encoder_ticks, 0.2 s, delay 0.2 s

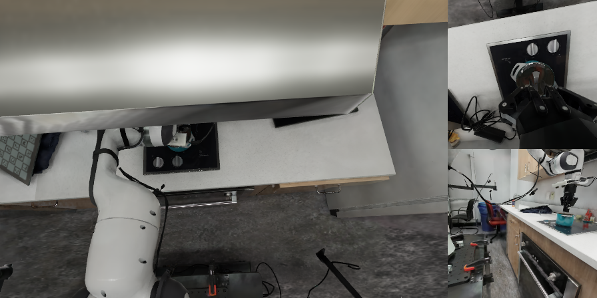R joints 5 36 -8 -77 5 113 5, 727 -3 110, 0 0 -100, 12 99 0, 26. Camera 412 -162 953, 27 -2 -96, -5 -100 0
2108,2462,1962,1173,2099,3335,2100,26

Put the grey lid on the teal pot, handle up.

2110,2396,1961,1147,2096,3290,2101,45
